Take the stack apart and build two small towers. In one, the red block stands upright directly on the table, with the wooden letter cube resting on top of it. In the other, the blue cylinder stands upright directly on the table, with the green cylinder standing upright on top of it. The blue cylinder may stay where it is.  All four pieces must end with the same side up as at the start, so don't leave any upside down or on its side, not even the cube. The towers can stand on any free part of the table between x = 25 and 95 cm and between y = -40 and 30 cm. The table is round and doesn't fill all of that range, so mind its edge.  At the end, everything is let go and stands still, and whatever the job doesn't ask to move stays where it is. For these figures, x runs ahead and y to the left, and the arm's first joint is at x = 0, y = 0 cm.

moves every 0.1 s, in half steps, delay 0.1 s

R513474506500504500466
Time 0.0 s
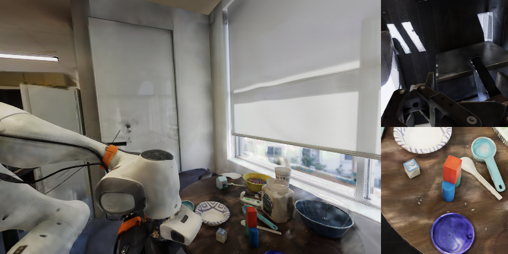C505 R483615338503600506471495596088e366513337

R525448516498506501466
R545412527498512501468
R559382540498516504479
R576372549499518505489
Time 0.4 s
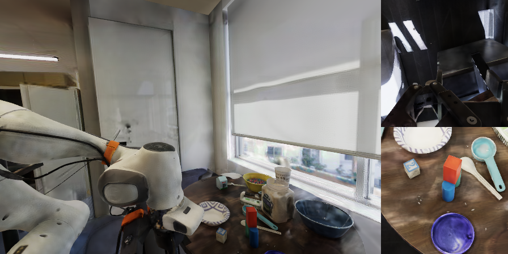C505 R485611339504600506473496596065e366513337

R587374556499518505500
R590400557498518508500
R589424555498516508500
R587442552499516510500
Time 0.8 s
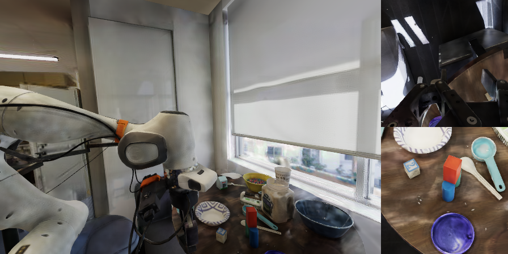C505 R497591347506600504481497598054e374510338

R563464538500512509500
R565472537500512509500
R569474541499512507500
R580472551499514507500
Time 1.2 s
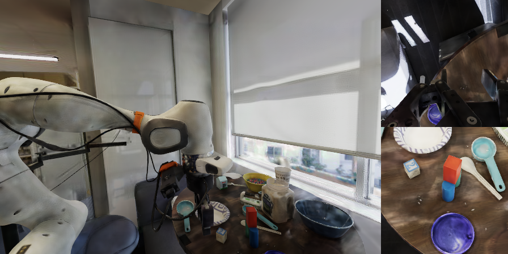C505 R507586352504600503486498599054e385507341

R561476543499512507500
R566484547499512507500
R572490549499512507500
R582492555501514506500
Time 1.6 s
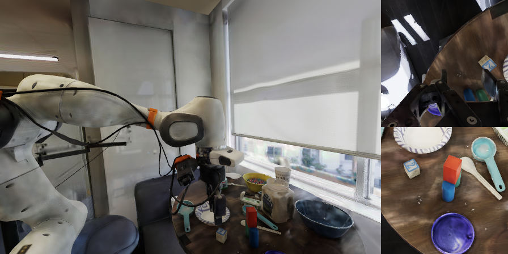C505 R515584357504600502490499599054e394505343

R564494544501510506500
R567498545501512506500
R572498546500512504500
R582498555500514504500
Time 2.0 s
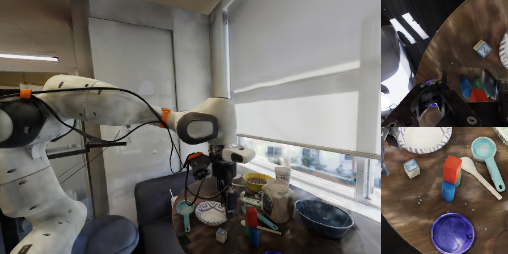C505 R526585363503600501495499600054e405505346

R565496546500510504500
R568498546501512506500
R564498544501512506500
R564496544501512506500
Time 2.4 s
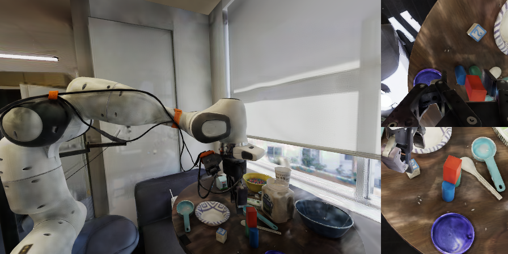C505 R535585369503600500499500600054e415506349

R560496541500510504500
R548496535500508504500
R540496530500508504500
R531494526500508504500
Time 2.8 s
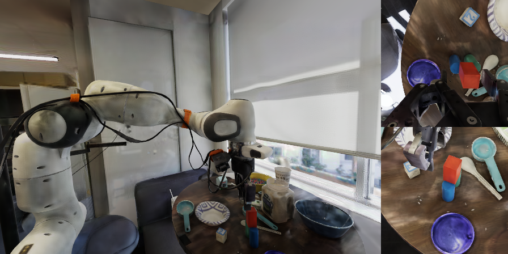C505 R543586373502600500502500600054e423508352

R527494524500508504500
R525494523500506504500
R522494522502506503500
R521494520502506503500
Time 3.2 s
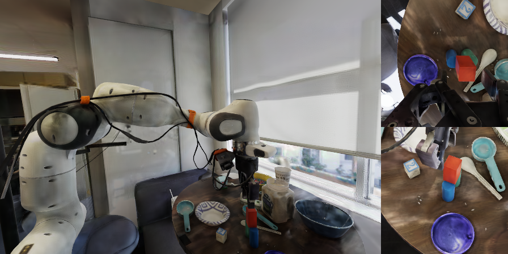C505 R547586376502600499504501600054e428509354

R521494520502506503500
R515494519503506505500
R510494517503504505500
R505494513502504503500
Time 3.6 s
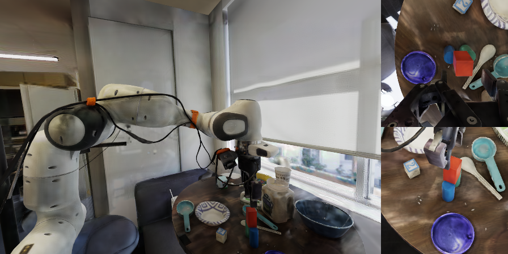C505 R549586377502600499505501600054e430510354

R502494512
R501494511
R501494511
R500494509
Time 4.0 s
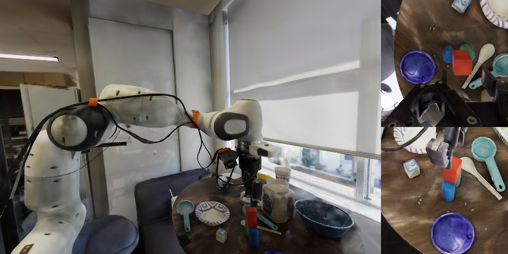C505 R550586377502600499506501600054e431511355

R501496506
hold
hold
hold
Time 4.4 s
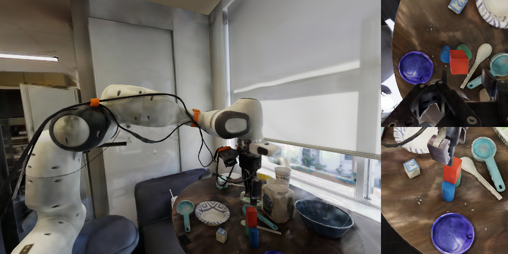C505 R550585378501600500507500600054e432511355

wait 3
R499524498500498500500
R499542498
R501554497500496500500
R502552499
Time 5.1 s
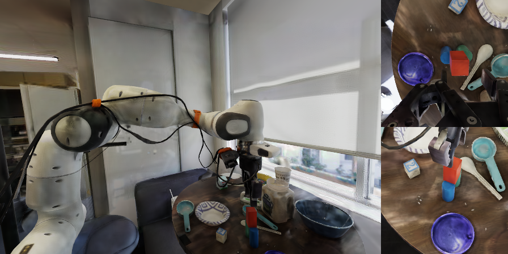C505 R550588378499600500507500600054e433512355

R503548498
R501540497502496496500
R501534497501494495500
R501530497501494495500
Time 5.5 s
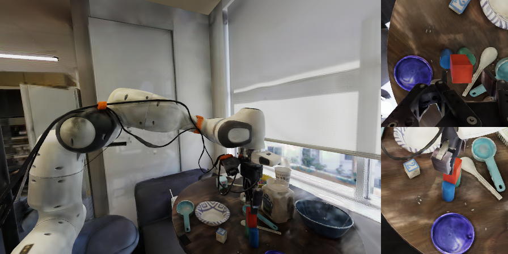C505 R550594379498600499507501600054e434512356

R500528496501494495500
R500528496501494495500
R500528496501494495500
R501526495501494495500
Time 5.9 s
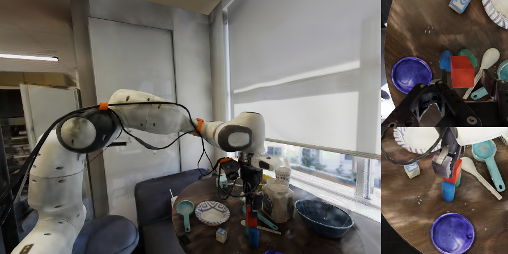C505 R550597379498600499507501600054e435512356

R501520495501494495500
R501514495501494495500
R500510496501494495500
R500508496501494495500
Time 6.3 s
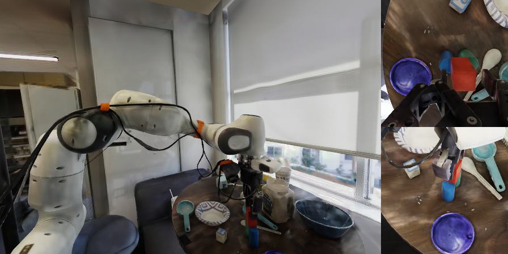C505 R550599379498600499507501600054e435513356

R497506495
R495502496
R494498497
R495494499
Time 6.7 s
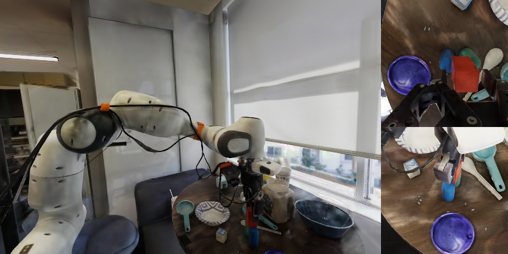C505 R551601378500600500505500600054e435512356

R495494499
R497496499
hold
hold
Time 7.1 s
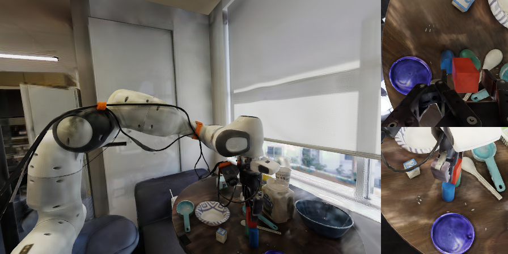C505 R550600378501600500504500600054e433512355

R503504501
R503502501
R503502501
R503502501
R503502501
R503502501
R503502501
R503502501501500502460
R503502501501500502460
R503502501500500500460
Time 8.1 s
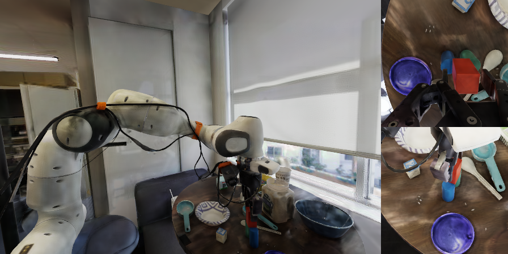C505 R550600378501600500505500600046e433512355

R504500500500500500460
R504498500500500500469
R504498500500500500471
R503498501500500500471
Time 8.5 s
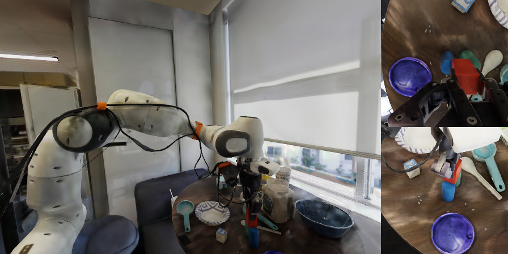C505 R550600378500600500505500600030e433512355

R503498501500500500471
R503498501
R503498501
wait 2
R489478493500504500490
R474458483498506501490
R449456467499518503490
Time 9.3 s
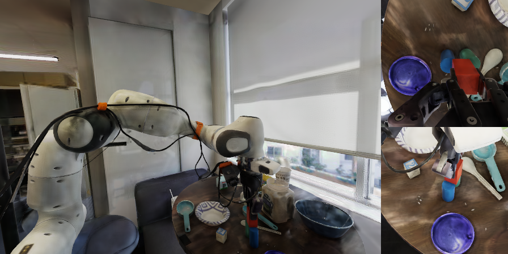C505 R551599378501600500505500600030e433512355

R422460452499530503490
R418470453499534503490
R401486448499538503490
R391496447499540503490
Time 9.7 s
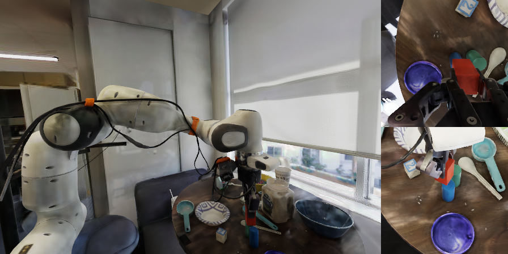C505 R546594373501600501516499599030e428509353

R396502451498536501490
R401522451498538501490
R406542452497542499490
R422546459496536498490
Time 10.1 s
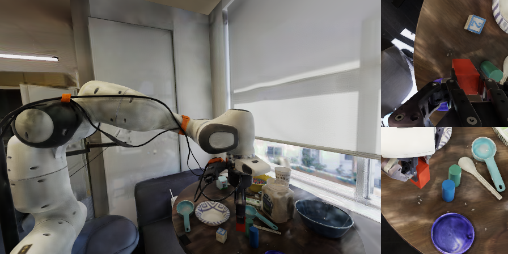C505 R535594366499600502533499594030e419507350

R439560470496536498490
R454564480495532496490
R465564488494530497490
R471558489495526499490
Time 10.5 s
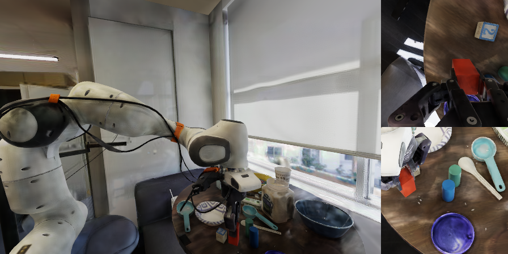C505 R529602363499600502548499588030e414506348

R476540491495520499490
R481532490495516499490
R486528492496512498490
R486528492496510498490
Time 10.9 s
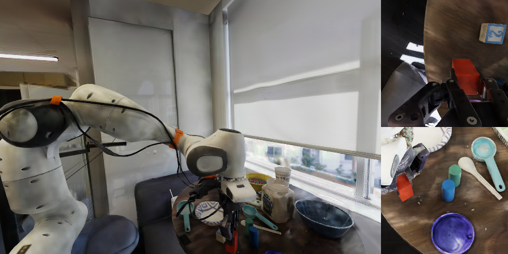C505 R527608362499600502555499583030e414506348

R486530492495510499490
R487530494495510499490
R487528494495510499490
R487528494495508499490
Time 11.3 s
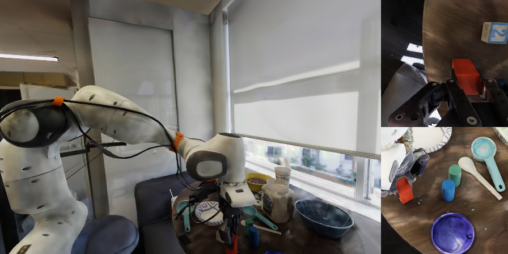C505 R527611362499600502558499581030e415506348

R487522494495506499490
R487516494495506499490
R487510494496504498490
R487506494496504498490
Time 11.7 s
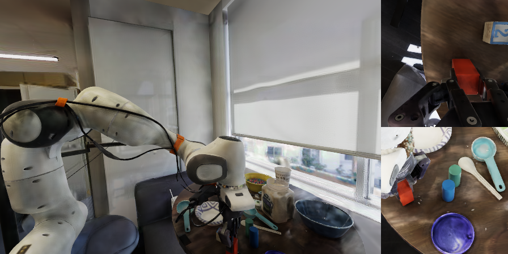C505 R527614362499600502559499581030e416506349

R487506494496504498490
R487506494
R487504494
R488500495
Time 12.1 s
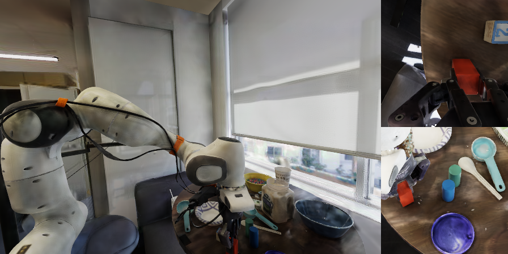C505 R527615362500600501560499580030e416506349

R490498499
R493498499
R497498502
hold
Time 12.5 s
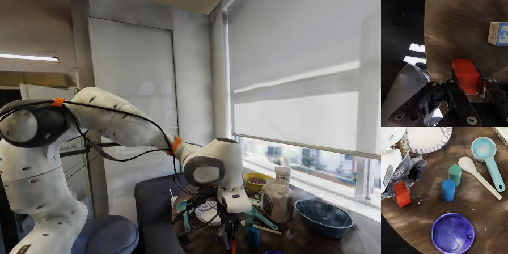C505 R526615361500600500561500579030e414506348

hold
hold
hold
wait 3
R503500501498500501525
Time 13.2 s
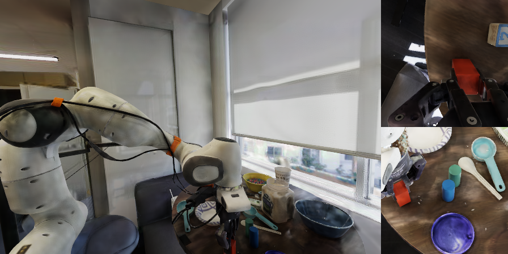C505 R526614361501600500561500579030e414506348

R503500501498500501525
R503500501500500500525
R502500499501500502516
R502500499501500502507
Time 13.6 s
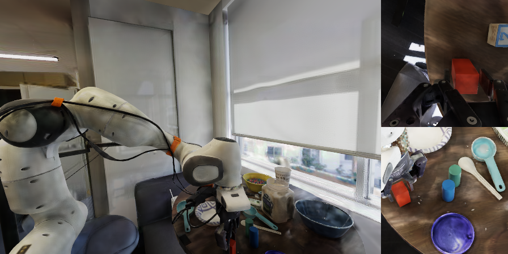C505 R526614361501600500561500579051e414506348

hold
hold
hold
hold
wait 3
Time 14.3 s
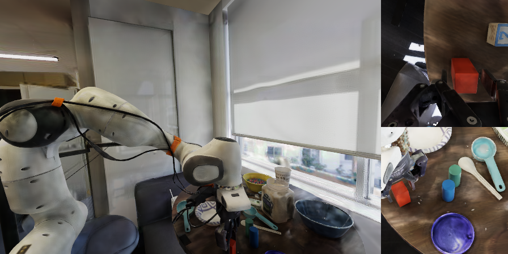C505 R526614361501600500561500579054e414506348

R499476503
R497450506
R494426538
R488414567
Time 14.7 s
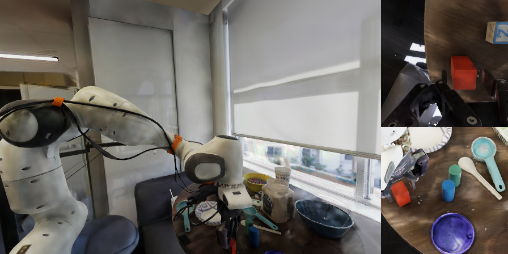C505 R526612361500600499561501579054e414506348

R482440589
R476470592
R477496577
R479510560
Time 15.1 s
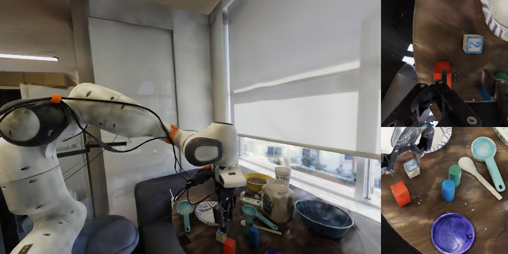C505 R526603372500600500560500580054e412505349

R483512542
R486518529
R489522520
R489524518
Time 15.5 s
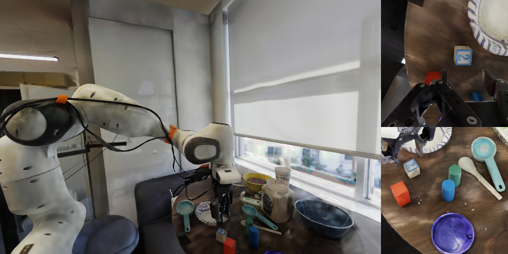C505 R524604378499600499560501580054e413505350

R491526517
R492526518
R493526520501504495500
R492524518501504495500
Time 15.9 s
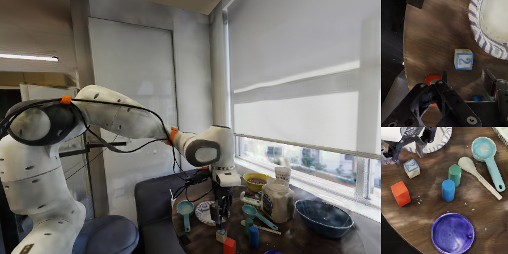C505 R524607379498600499560502580054e414506351

R493518516
R494512513
R495508512
R495506512
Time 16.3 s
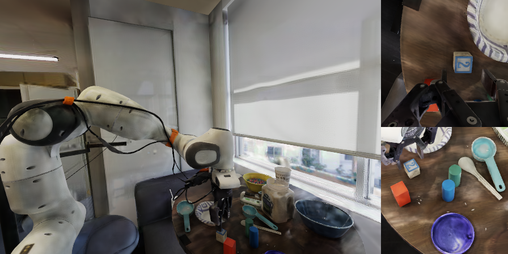C505 R524609379498600499561502579054e414506351

R494506510
R493506508
R491502505
R494498501
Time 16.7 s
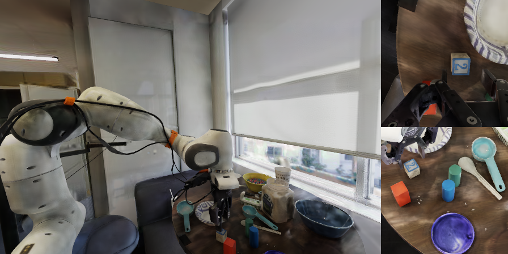C505 R524610381500600499561501579054e414506351

R495494499
R496494498
R497496499
hold
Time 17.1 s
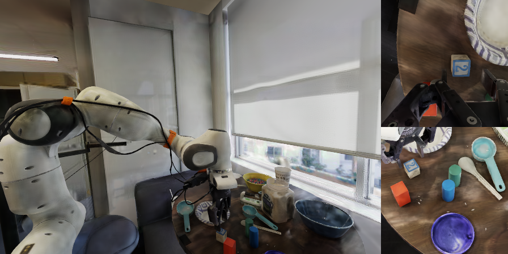C505 R523610381500600500562500579054e413506351

hold
hold
hold
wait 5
R504518500501498502490
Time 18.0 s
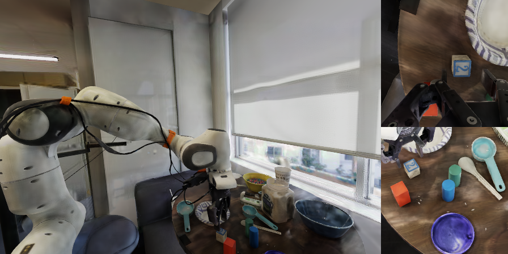C505 R523609381501600500562500579054e413506351

R504532500501496502491
R506542499500496500492
R505540497
R505536497
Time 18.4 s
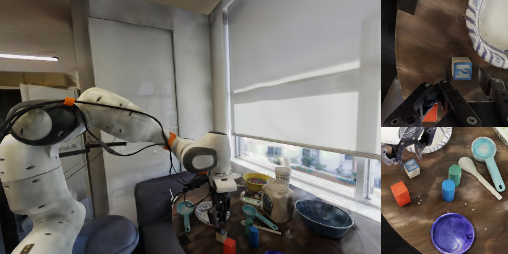C505 R523613381500600500562500579044e414506351

R506528494
R506524494
R506522494
R506522494500494500500
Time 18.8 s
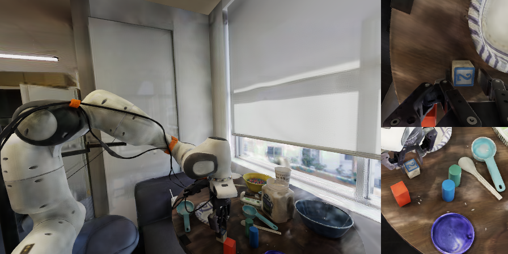C505 R523617381500600500562500579044e416506352

R506522494500494500500
R505518493500494500500
R505512493
R505506493
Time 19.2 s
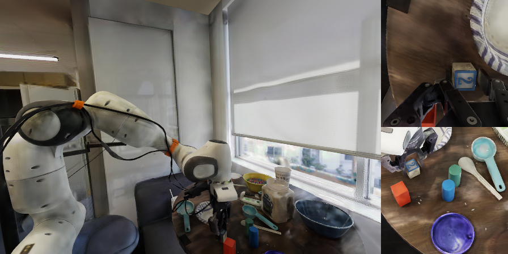C505 R523620381500600500561500579044e417506352

R505504493
R505502493
R505502493
R503502494
